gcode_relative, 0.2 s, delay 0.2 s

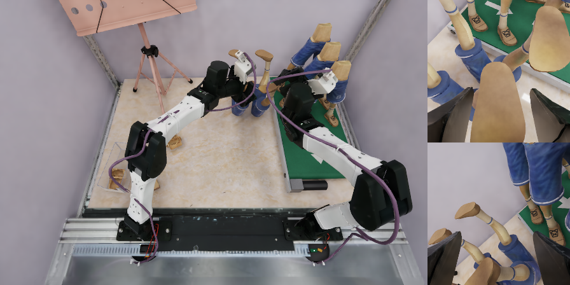R 452 -238 300, 92 -38 0, -29 -71 -64, 85. L 471 -94 227, 48 -82 -29, -86 -51 1, 64. Camera -117 19 860, 50 3 -87, 0 -100 -4

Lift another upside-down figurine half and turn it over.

T2 G91 G1 X0.0 Y0.0 Z0.0 A0.0 B0.2 C0.1 S64.1
